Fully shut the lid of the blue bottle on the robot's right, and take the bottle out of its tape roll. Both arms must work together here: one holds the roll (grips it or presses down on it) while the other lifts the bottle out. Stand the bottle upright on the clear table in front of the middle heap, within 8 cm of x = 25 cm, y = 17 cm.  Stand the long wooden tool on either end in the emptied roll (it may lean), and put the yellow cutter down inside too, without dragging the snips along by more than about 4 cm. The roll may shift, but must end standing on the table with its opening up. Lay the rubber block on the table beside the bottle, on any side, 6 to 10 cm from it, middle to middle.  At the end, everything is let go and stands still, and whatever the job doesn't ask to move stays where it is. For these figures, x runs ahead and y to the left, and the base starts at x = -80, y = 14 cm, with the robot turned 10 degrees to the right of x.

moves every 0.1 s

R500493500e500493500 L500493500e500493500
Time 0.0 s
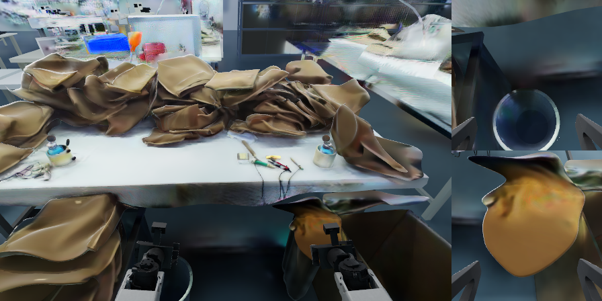C534 R590681366509561579598483502089e583651215 L443679365490560579599515501089e454651213 E500536

R501485500e500486500 L500486500e499486500
R502479500e500480500 L500480500e499480500
R502477500e500477500 L500478500e499477500
R502476501e500477501 L500478500e499476500
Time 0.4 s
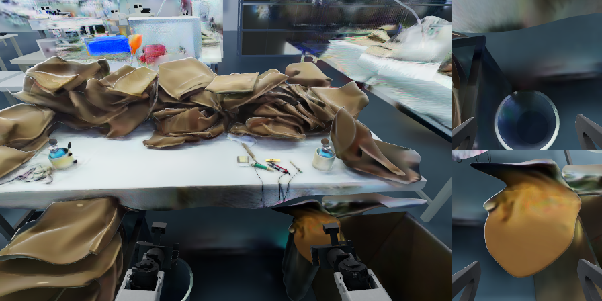C535 R589685366510561579598483501089e582656215 L443683366491560579599515500089e452656214 E500536

R502476501e500476501 L500478500e499476500
R502476500e500477500 L500477500e499477500
R501476500e500477500 L500477500e499477500
R501476500e500477500 L500477500e500477500
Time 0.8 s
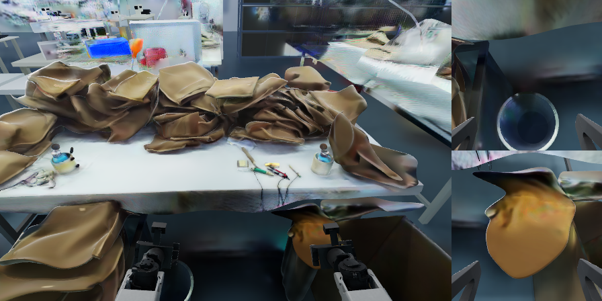C535 R588684366510561579598483501089e580654214 L442682365491560579599515500089e451655214 E500536

R502476501e500477501 L500477500e500476500
R502476500e500476500 L500477500e499476500
R501476500e500477500 L500477500e499476500
R501476500e500477500 L500477500e499477500
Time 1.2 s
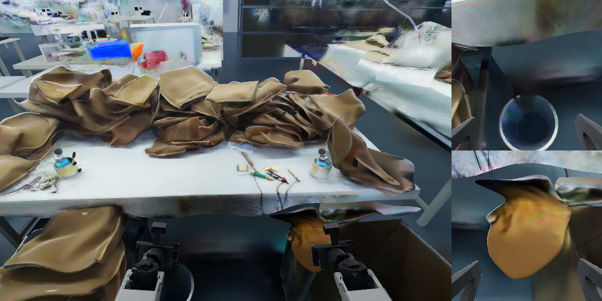C535 R591683364510561579598483501089e584654213 L444681364491560579599515500089e454654212 E500536

R502476500e500477500 L500477500e499477500
R502476500e500477500 L500477500e499477500
R502476501e500477501 L500477500e500476500
R501476501e500476501 L500477500e500476500
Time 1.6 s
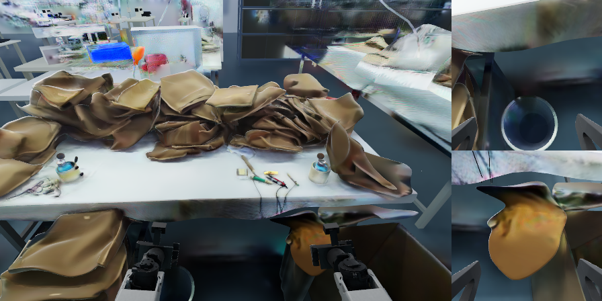C535 R592684365510561579598483501089e584655214 L446682365491560579599515500089e455655213 E500536

R501476500e500476500 L500477500e500476500
R501476500e500477500 L500477500e500477500
R502476500e500477500 L500477500e500477500
R502476500e500477500 L500477500e500477500
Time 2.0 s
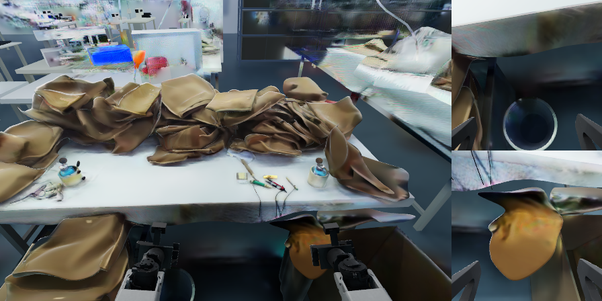C535 R594684367509561579598483502089e588654216 L447682365490560579599515501089e458655214 E500536

R502476500e500477500 L500476500e500477500
R501476501e500477501 L500477500e500477500
R501476500e500477501 L500477500e500477500
R501481500e500481500 L500482500e500481500
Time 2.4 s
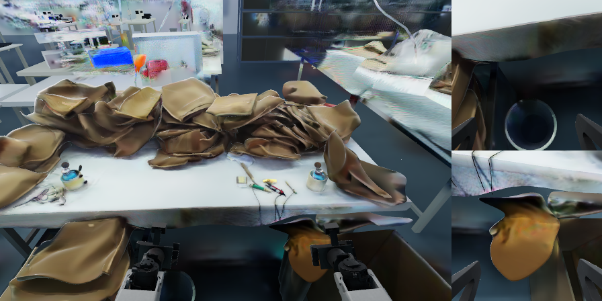C535 R589679362511561579598483500089e580650211 L443677363492560580599515499089e450650211 E500536

R501488500e500488500 L500489500e500488500
R501494501e500494501 L500495500e500494500
R502497500e500495500 L500497500e500495500
R501498500e500496500 L500498500e500496500
Re500496500 L500498500e500496500
R501498500 L500497500
L500498500
L500498500
hold
R501498500
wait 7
L500498500
hold
hold
L500498500
hold
hold
L500498500
hold
hold
hold
hold
L500498500
L500498500
R498494490500500501494 L512495497500505499500
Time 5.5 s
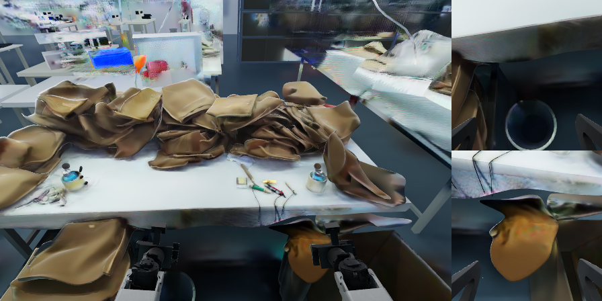C535 R590684368510561579598483501088e582655216 L444682368492560580599514499089e451656216 E500536

R495489481500500502494 L525491493500510498500
R493486471501500504484 L534489490501513498494
R491488466500500504488 L533491488501513498494
R491487465500500504494 L533492488500513498500
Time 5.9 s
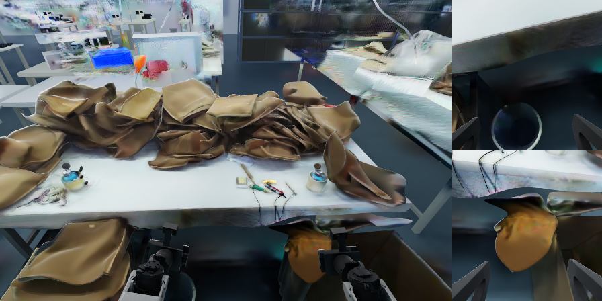C535 R589678358508560579599486500071e581655207 L457679364508559580598511482083e447655213 E500536

R490486466500499504489 L533490489500513498500
R490485467501500505488 L532488489501513498500
R491486467501500504493 L532489489501513498500
R490487466500500505488 L533490489501513498491
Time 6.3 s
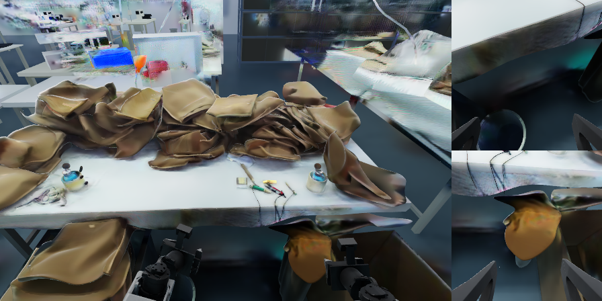C535 R586672346505559580600491501057e579653195 L471675360524558578593508465081e442654211 E500536

R490486466500500505488 L534490489501514498491
R492485467500500504493 L534488490501514497500
R491485467500500504489 L532488491501513498500
R491485466500500504488 L532486493501513498500
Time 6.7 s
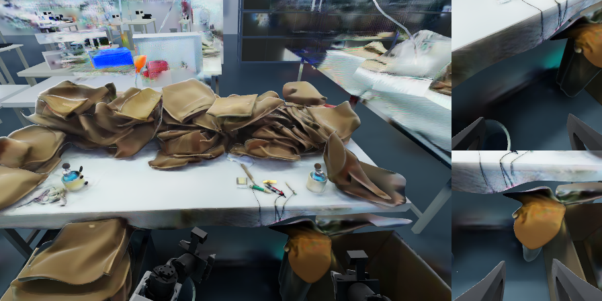C535 R583666334502559581600496501039e577651183 L485673355541557571585505447074e437653212 E500536

R491485467501500504493 L534485492501513498500
R493492479500499503500e501490478 L533486492502513498492
R497498491e504494491 L533486492502513497492
L533487492501514497500
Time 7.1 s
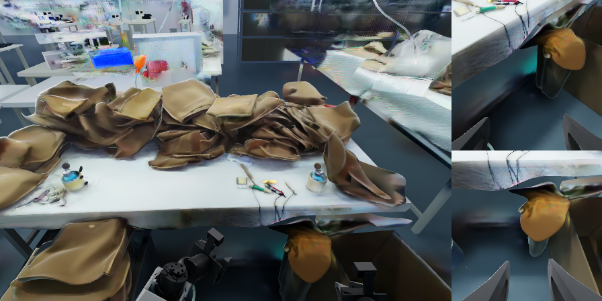C535 R581664326499560580600500501035e577648175 L500669351556554562573502432066e433652216 E500536

R500497501 L533486493501513498500
R499497501 L533486493502513498500
R499497501 L533486493502513497500
R500497501 L533487492501513498492
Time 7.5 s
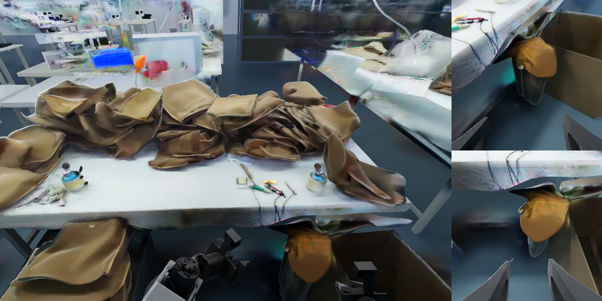C535 R581664326499559580600500501035e577648175 L514664347569551551559501419064e432652221 E500536

R500498500 L533487493501513498492
Re507497499 L530488495501512498500
Re508497499 L518491498501508498500
L514492499501506499500
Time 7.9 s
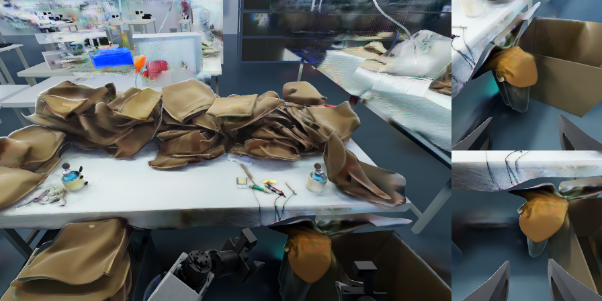C535 R581664327499559580600499501035e578648176 L525661344577549541547500412057e432651228 E500536

L515493497501506499500
R499498500 L516493496501506499500
R499498500 L513493498501505499500
R499498500 L510495499500504499500
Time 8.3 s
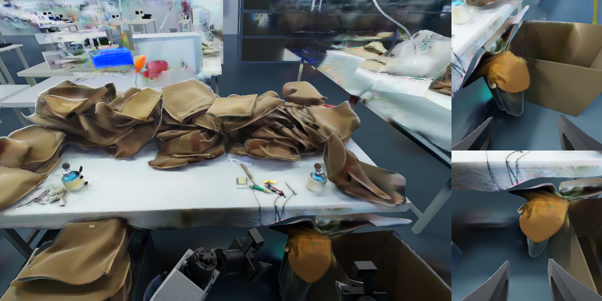C535 R581664327499559581600500501035e579648176 L530660343580548535540500408057e432651231 E500536

Re508497500 L509496499500503499500
Re510497500 L508496499501503499500
L509495498501503499500
L508495498500503499500
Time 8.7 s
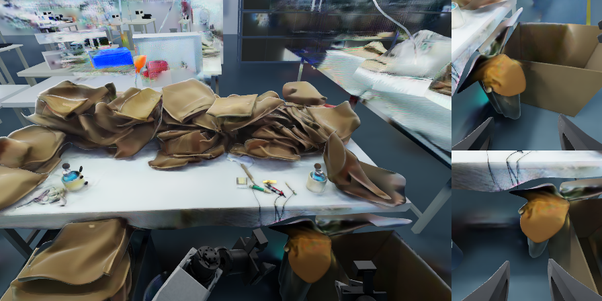C535 R581664327499559581600500502035e581648176 L532659342582547532537500407057e432651232 E500536

L507495499500503499500
L505496500
L503497501
L502497501
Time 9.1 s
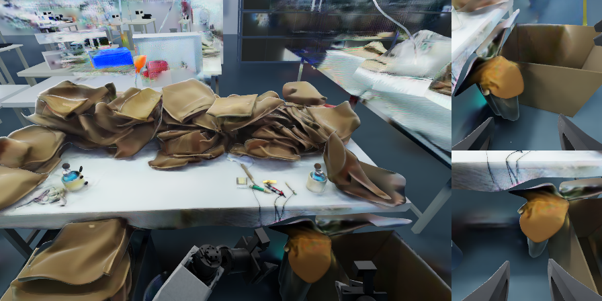C535 R581664327499559581600500501035e581648176 L534658342583547531535500406057e433650233 E500536

L501498500
L501498500
hold
hold
L500498500
L500498500
L500498500
L500498500
L500498500
L500498500
L500498500
L500498500
L500498500
L500498500
L500498500
hold
L500498500
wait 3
L500498500
hold
B505499501
B509497500
B514496500
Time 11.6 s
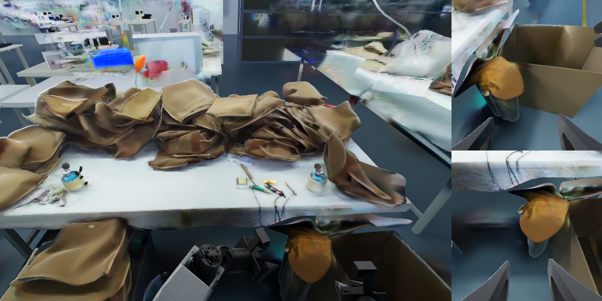C535 R581664327499559580600500501035e581648175 L534658342583546531534500406057e433650234 E500536

R500498501 B517495500
R500498501 B519494500
R500498500 B519494500
L500498500 B519493500
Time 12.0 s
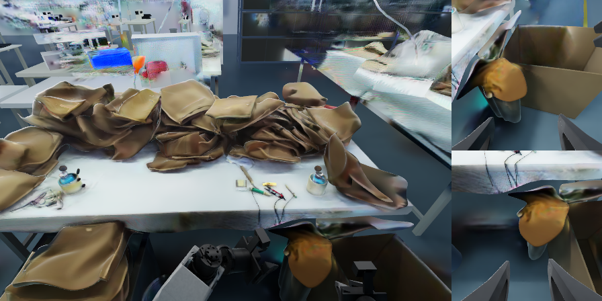C535 R580664321500559581600500501035e579647170 L533658337583546530534500406057e432650229 E500536

R500498500 B519493500
R500498501 B519493500
R500498500 B519493500
R500498500 B519493500
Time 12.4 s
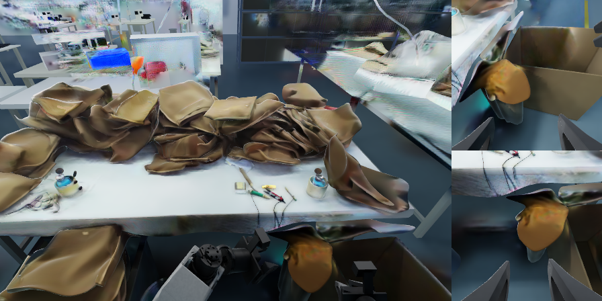C536 R579668320500559581600500500035e577651169 L532662336584546530533500406057e430654229 E500536

B519493500
R501498500 B519494500
R500498500 B519494500
B519494500
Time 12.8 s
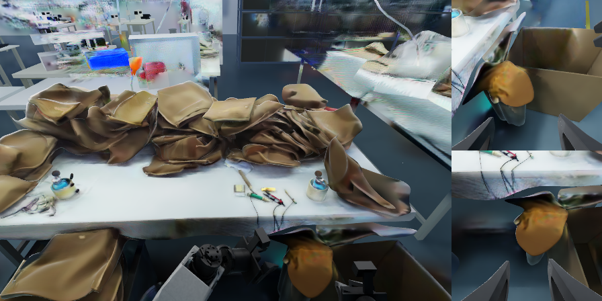C535 R581661320499559581600500501035e581645169 L535656336583546530534500406057e433648228 E500536

B519493500
B519493500
B519493500
B519493500
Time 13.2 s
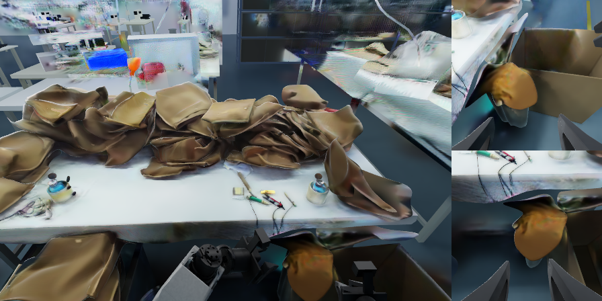C535 R582664323499559581600500501035e582647172 L535658338583546531534500406057e434650230 E500536

R500498500 B519493500
B519493500
B519494500
B519494500
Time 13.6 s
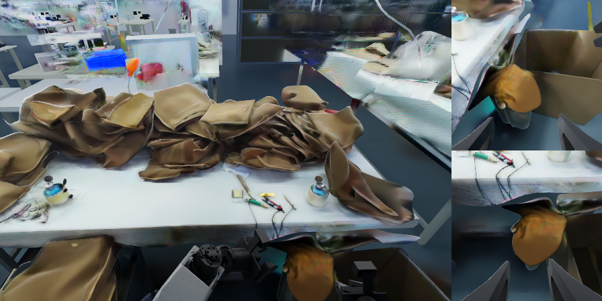C535 R578662326499559581600500501035e578646175 L531657341583546530534500406057e430649233 E500536

B519494500
B519493500
B519493500
B519493500
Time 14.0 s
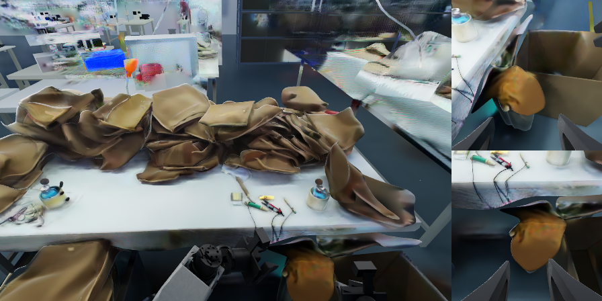C535 R581664324499559581600500501035e581648173 L534659339583546531534500406057e433651231 E500536

B519493500
B519493500
B519493500
B519494500
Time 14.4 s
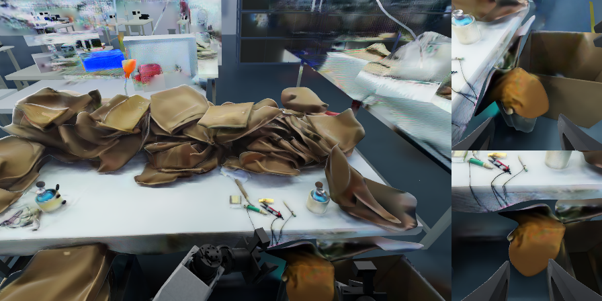C534 R581663325499559581600500501035e581646174 L534657340583546530534500406057e433649232 E500536

B519494500
B519494500
B519493500
B519493500
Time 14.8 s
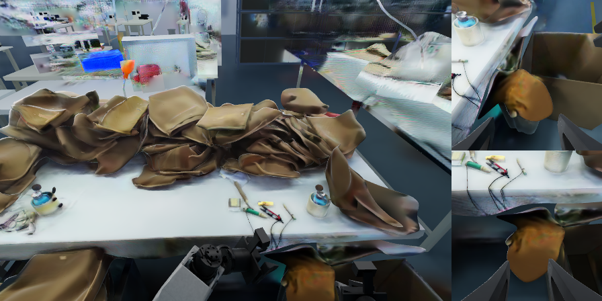C536 R583665323499559581600500502035e584649172 L537659338583546531535500406057e436652229 E500536

B519493500
B519493500
R500498500 B519493500
B519494500
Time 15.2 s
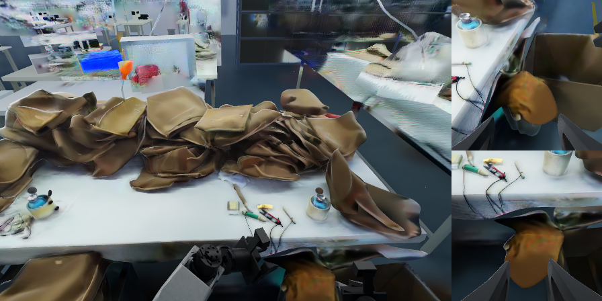C535 R577663326500559581600500501035e576647175 L530658341583546530534500406057e428650234 E500536

B519494500
B519494500
B519493500
B519493500
